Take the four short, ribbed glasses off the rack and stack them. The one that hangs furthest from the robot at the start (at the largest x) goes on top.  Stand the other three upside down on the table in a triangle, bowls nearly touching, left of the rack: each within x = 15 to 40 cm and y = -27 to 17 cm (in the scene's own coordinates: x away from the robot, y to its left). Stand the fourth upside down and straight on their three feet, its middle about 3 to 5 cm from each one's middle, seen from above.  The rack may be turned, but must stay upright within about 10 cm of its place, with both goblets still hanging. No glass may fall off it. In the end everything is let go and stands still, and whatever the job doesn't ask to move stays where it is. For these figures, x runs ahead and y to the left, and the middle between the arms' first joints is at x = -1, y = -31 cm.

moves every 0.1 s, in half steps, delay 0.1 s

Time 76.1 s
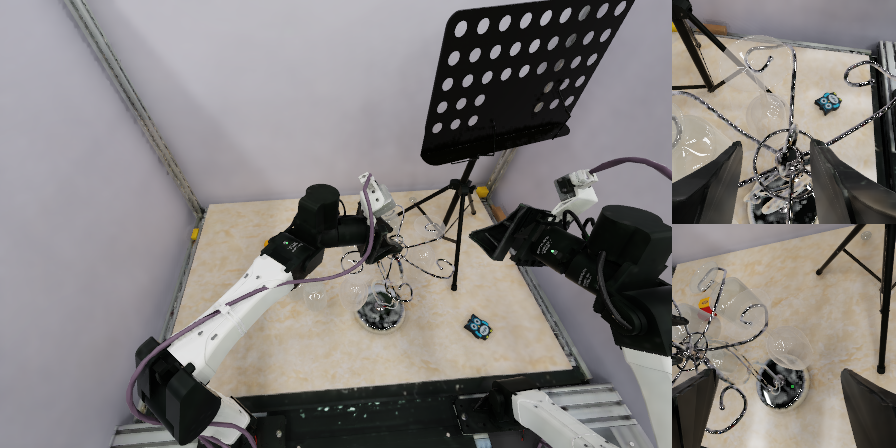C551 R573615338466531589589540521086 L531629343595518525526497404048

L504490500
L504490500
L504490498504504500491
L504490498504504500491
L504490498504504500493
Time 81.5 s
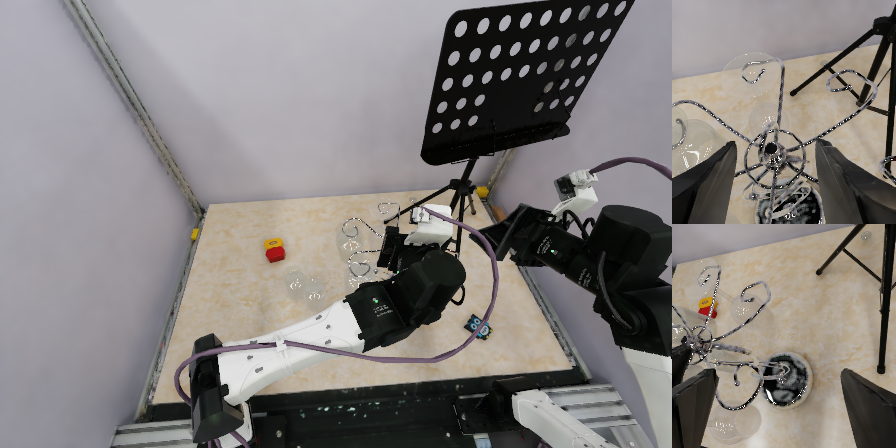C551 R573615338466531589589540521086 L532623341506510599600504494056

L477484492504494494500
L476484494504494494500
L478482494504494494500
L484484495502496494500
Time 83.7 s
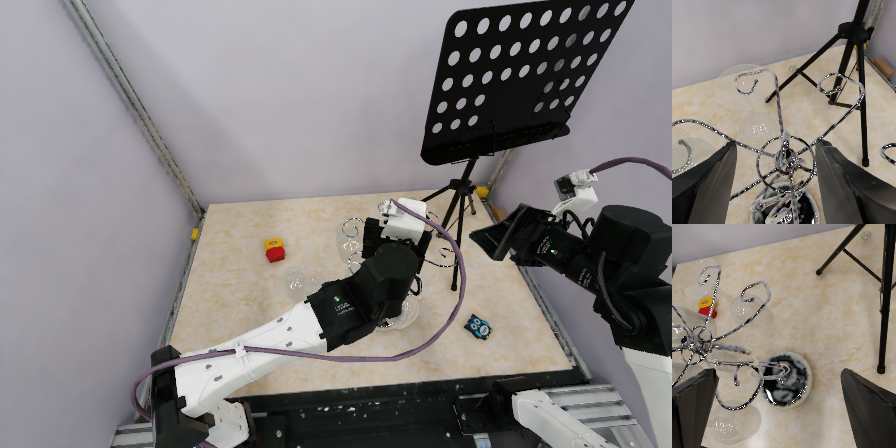C551 R573615338466531589589540521086 L527620342530508595596496471057

L462444495522564478513
L467448492524566476508
L463458487524568476513
L457462483526570476508
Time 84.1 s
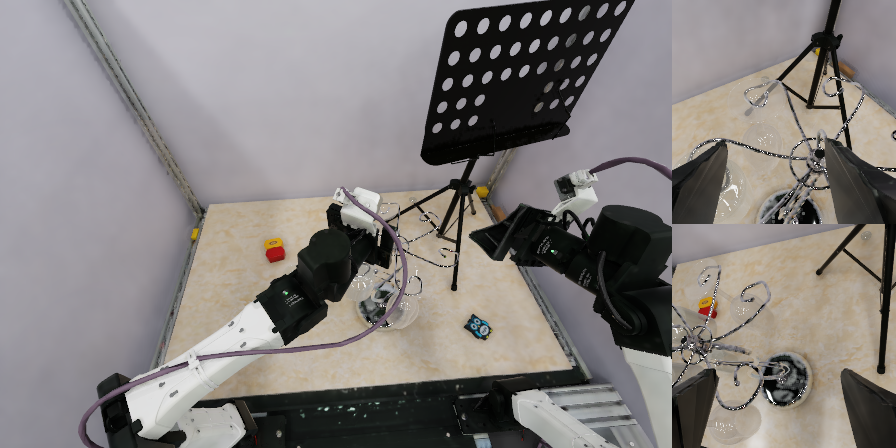C551 R573615338466531589589540521086 L517618346554501584584490446072

L447466478526572478513
L442468470530574478508
L465462463527560482506
L472478466525558488500
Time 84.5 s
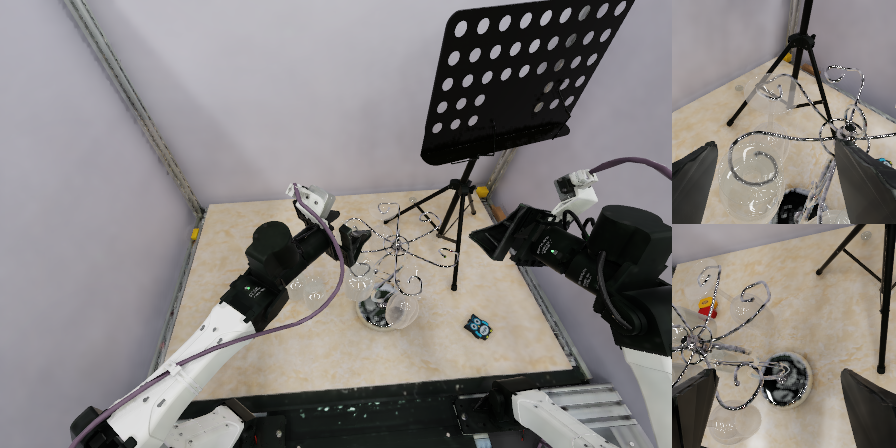C551 R573615338466531589589540521086 L506621349570494571570486430084

L472492470521554492500
L467504480519550493500
L453526488518546499500
L457538485520550501500
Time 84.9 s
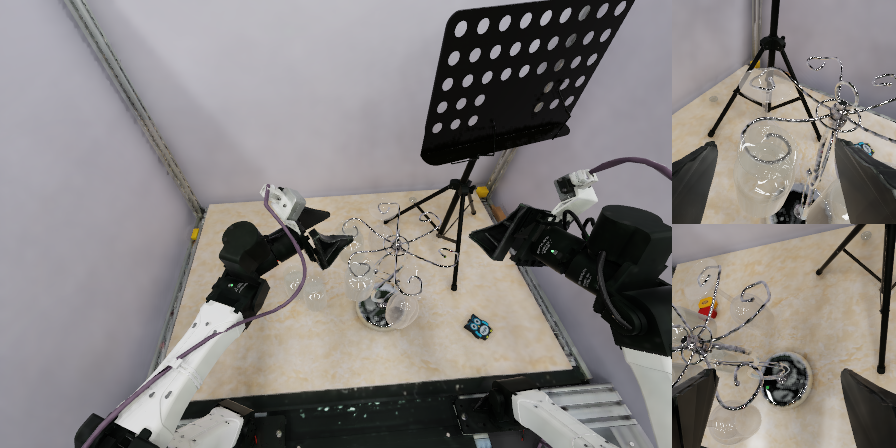C551 R573615338466531589589540521086 L500622348583488555553486416084

L467530480520542503500
L474530478520538505500
L486526475520532505500
L485530481520528505500
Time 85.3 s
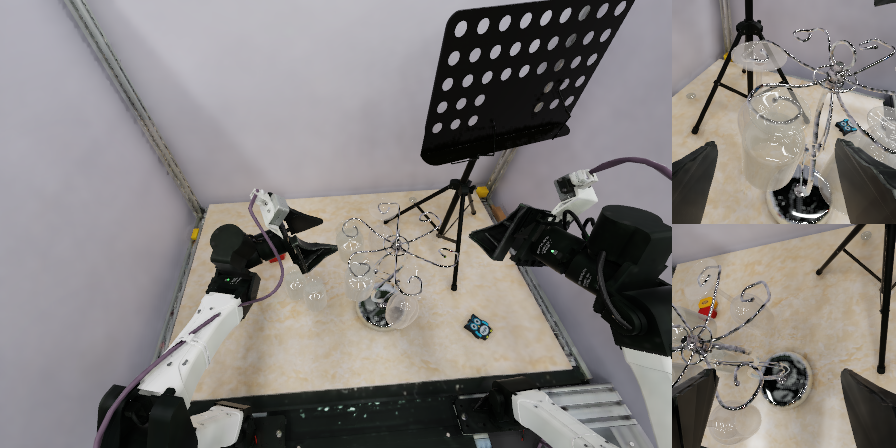C551 R573615338466531589589540521086 L495630348591487538537489408084

L483538491516522505500
L486526493514516505500
L492518495512510503500
L496512496510506503500
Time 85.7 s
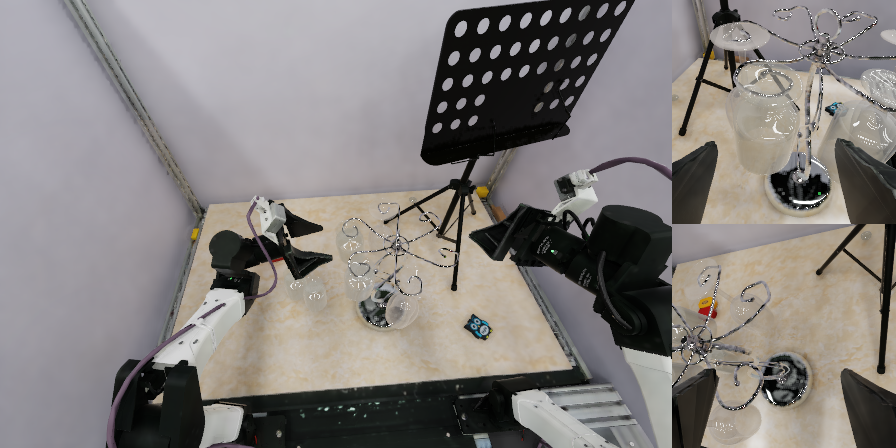C551 R573615338466531589589540521086 L494635346595488528527493404084

L496516502508504503500
L495524508
L495526510
L495524510
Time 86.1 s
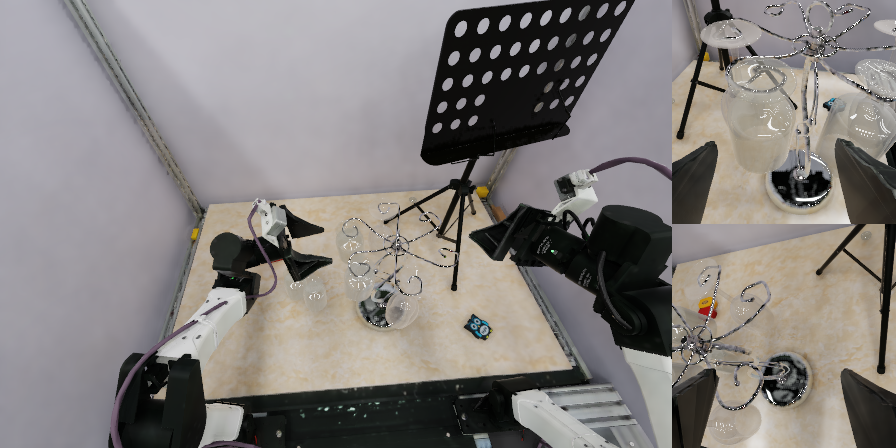C551 R573615338466531589589540521086 L494637346596488525524495403084

L493522510
L493514508
L494510506
L494504506
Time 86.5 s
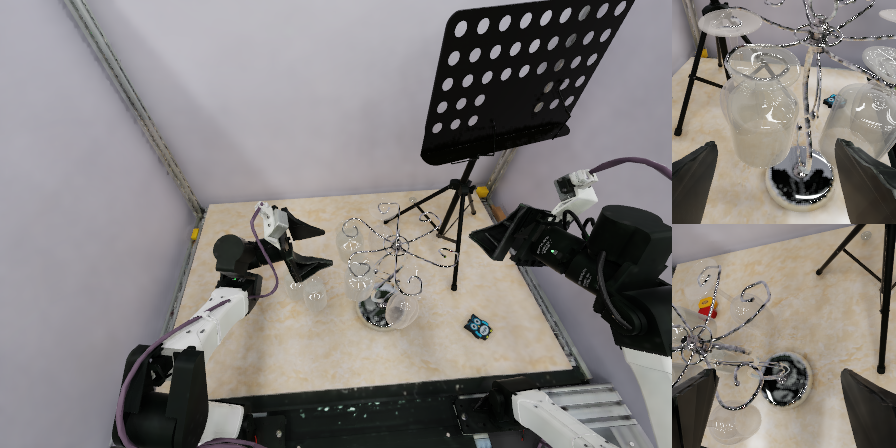C551 R573615338466531589589540521086 L494640347596489524524495403084

L494504506
L494504506
L494504506
L494504506
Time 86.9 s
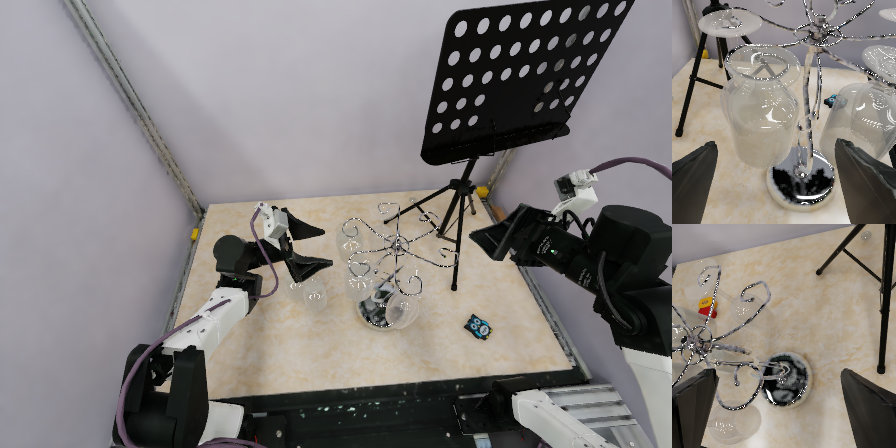C551 R573615338466531589589540521086 L494640347596488524524496403084

L494504504
L496502502
hold
hold
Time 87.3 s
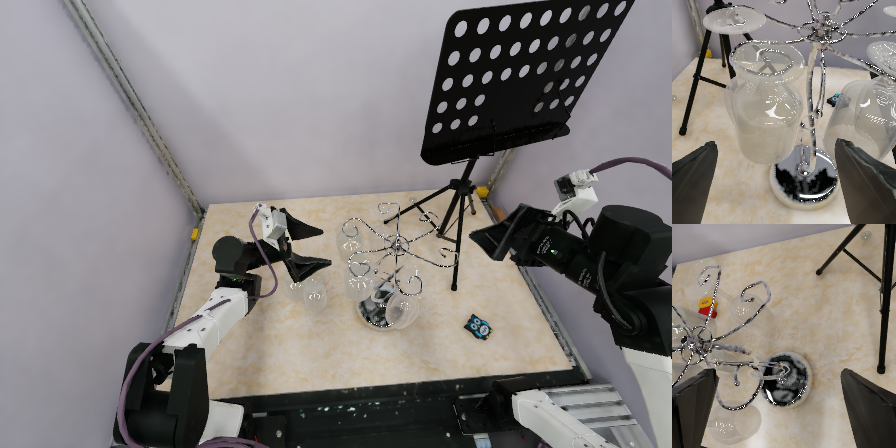C551 R573615338466531589589540521086 L493640347596488525525497403084

hold
L511524513508498505500
L524550526514496507500
L524552528513496509500
L534564533511494509500
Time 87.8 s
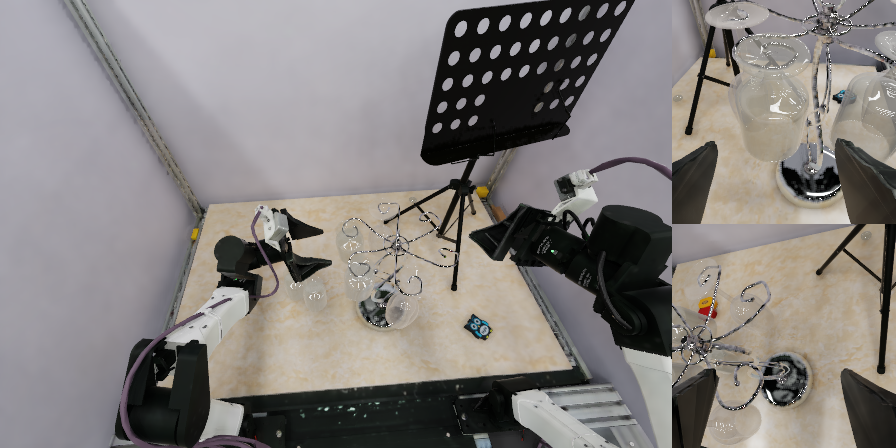C551 R573615338466531589589540521086 L494644349596489525525500403084

L536558533511492509500
L536554533510492507500
L540544531506494506500
L540528529504494504500
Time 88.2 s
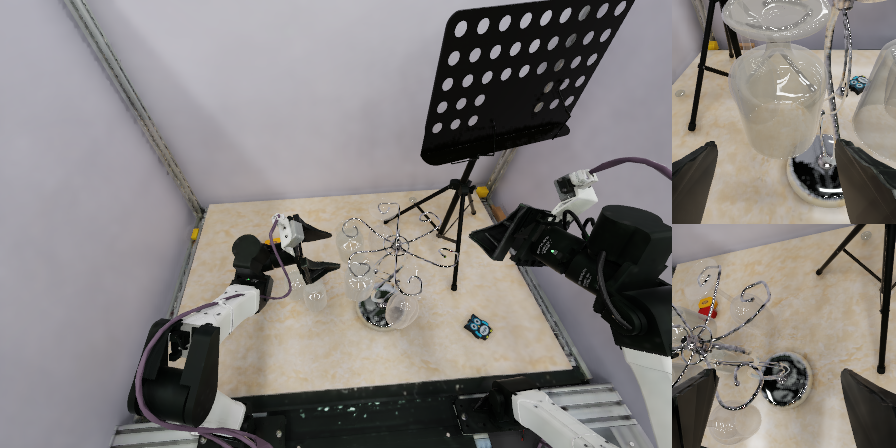C551 R573615338466531589589540521086 L499652353597492525525505403084

L540512527504494502500
L538498525506494502500
L528488524506494500500
L525482520506496500500
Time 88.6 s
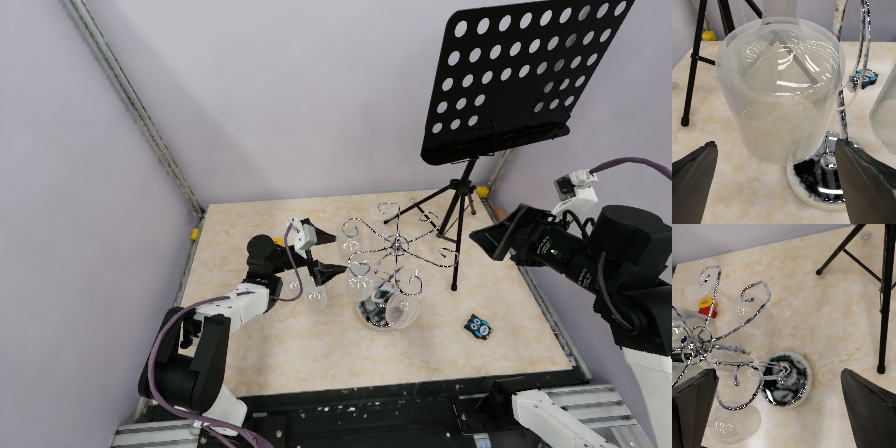C551 R573615338466531589589540521086 L504658354597494526526505404084

L523480514504498498500
L525484510502500498500
L527484508502502498500
L528484506502504498500
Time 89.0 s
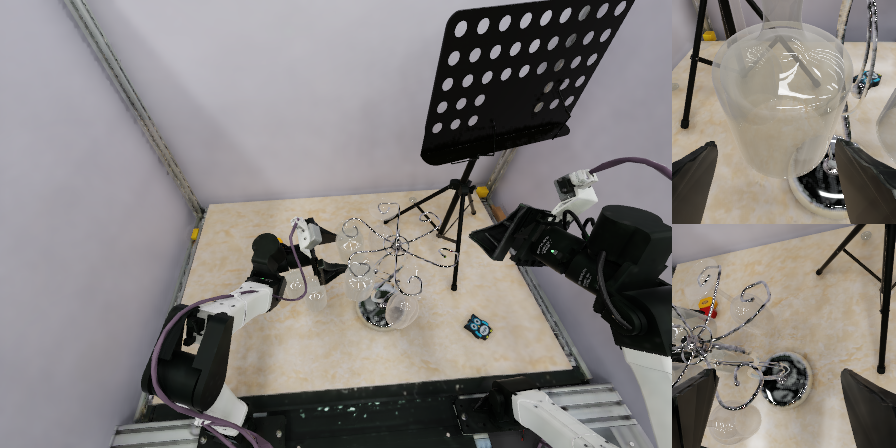C551 R573615338466531589589540521086 L506658355596494526526505404084

L523480508
L520478507
L514476507
L511476509
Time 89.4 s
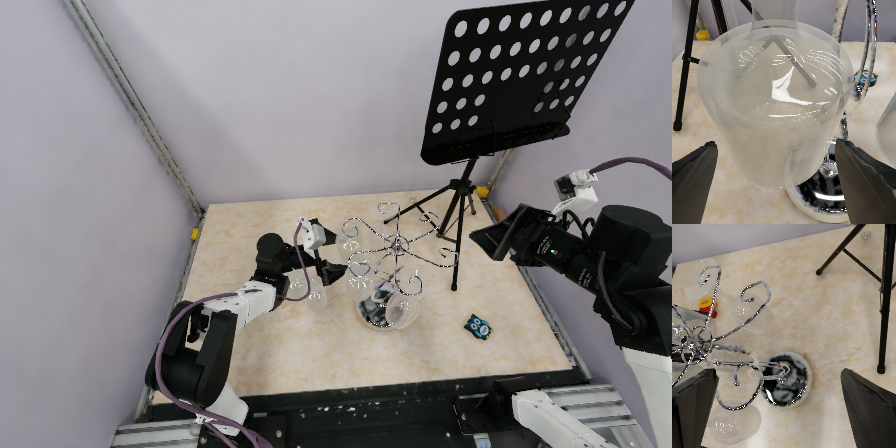C551 R573615338466531589589540521086 L508659355597495524524504403084

L511476509
L511476509
L510480507
L506490504
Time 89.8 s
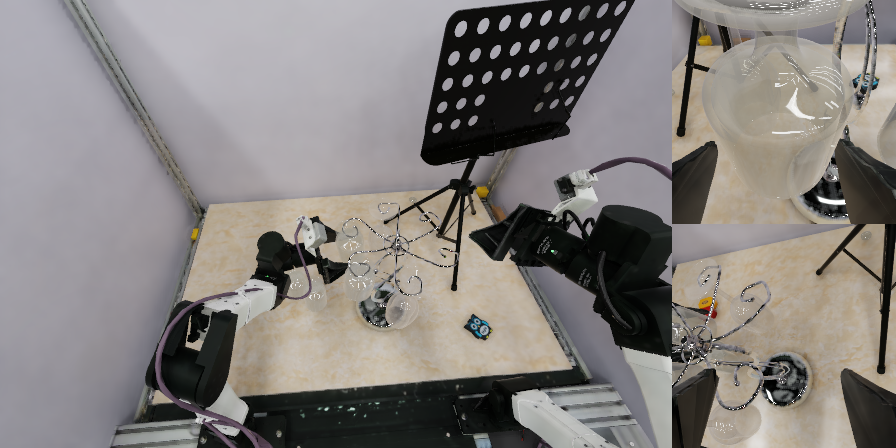C551 R573615338466531589589540521086 L509657355597494524524506403084

hold
hold
hold
hold
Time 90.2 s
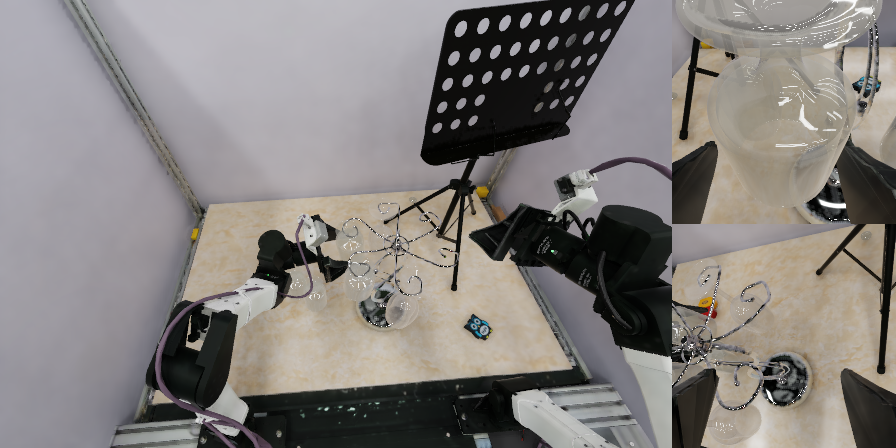C551 R573615338466531589589540521086 L509656356597493524525506403084

hold
hold
L500498500500500500468
L500500500500500500468
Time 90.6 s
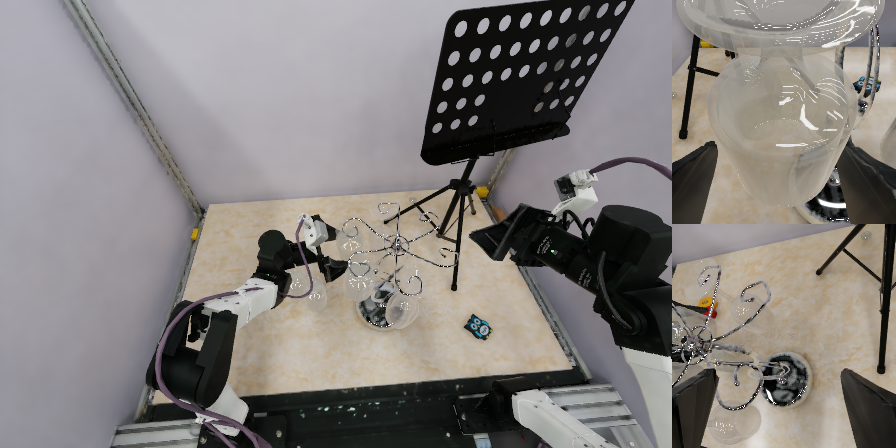C551 R573615338466531589589540521086 L509656356597493524525506403081

L500500500500500500475
L500498500500500500485
L500498500500500500485
L500498500500500500485
L496490498498500504490
L494482498494500506490
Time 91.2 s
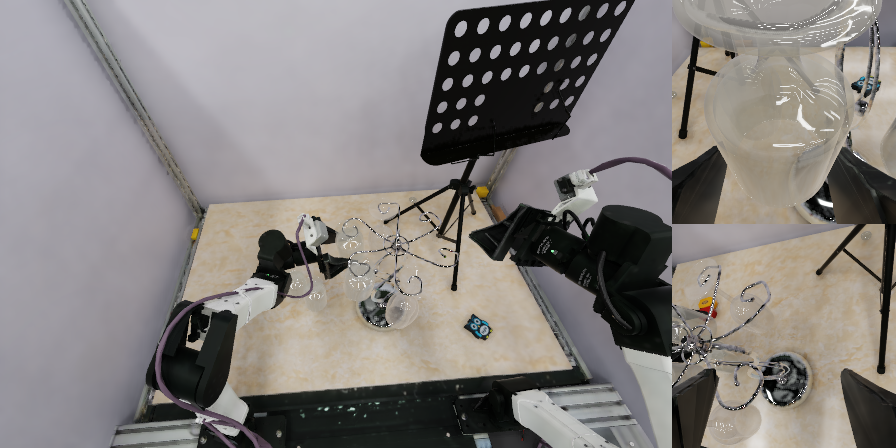C551 R573615338466531589589540521086 L509657356597494524525505403069

L488480493489498511490
L483478487487498515490
L479478482487498515490
L479480482489498515490
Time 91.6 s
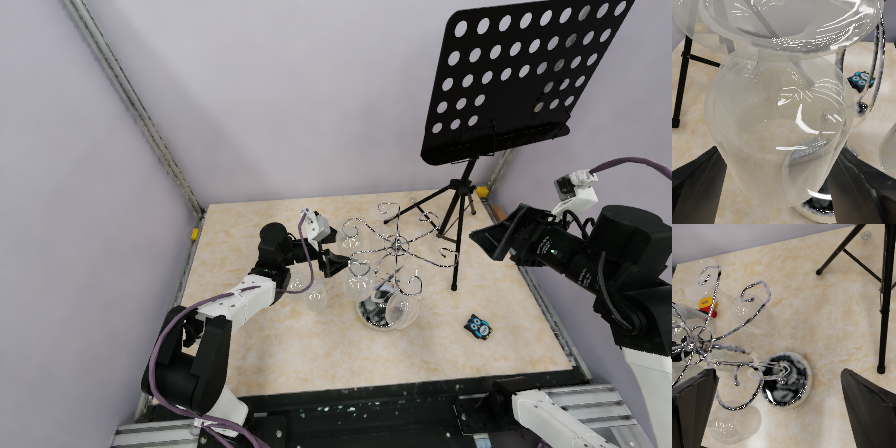C551 R573615338466531589589540521086 L509656356597500525525499403069

L481480489497498512490
L485480491504498506490
L486480495508498503490
L488478495508500501490
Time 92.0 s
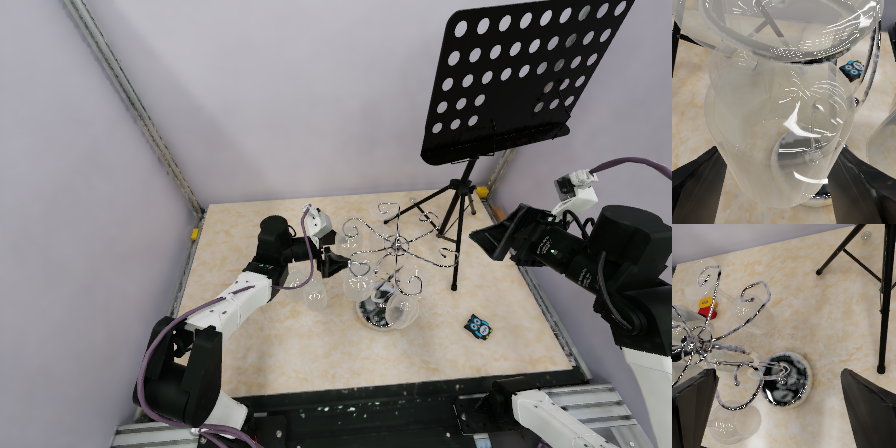C551 R573615338466531589589540521086 L508656354597508525525494403069

L488478495508500501490
L488478495508500501490
L490480495508500499490
L494480496508500499490
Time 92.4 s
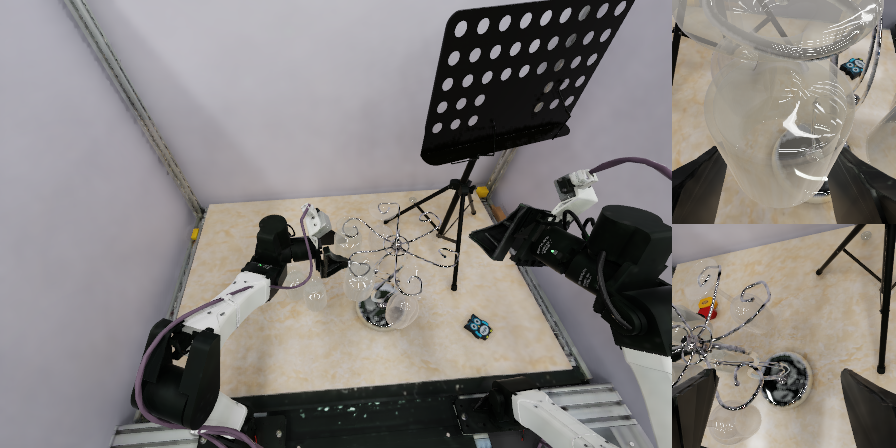C551 R573615338466531589589540521086 L506656354596509526527494404069

L498482496508502497490
L500486496508502499490
L500490498506502498490
L502494500
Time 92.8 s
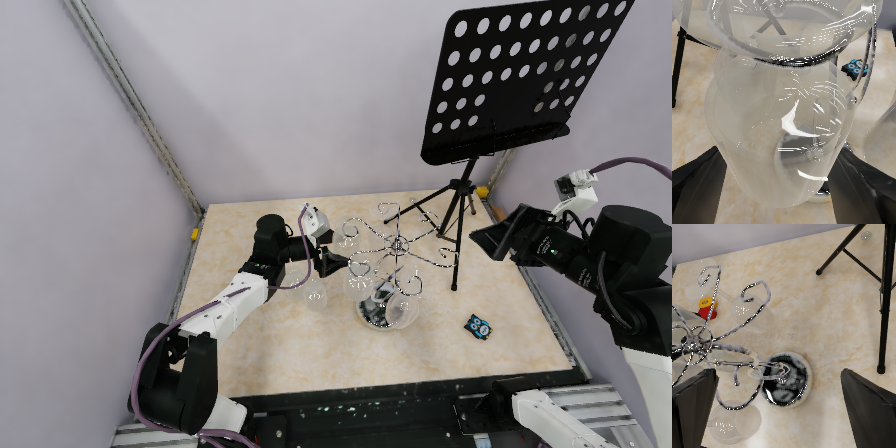C551 R573615338466531589589540521086 L506655354596508526527496404069

L502494500
L502494500
L502496498
hold
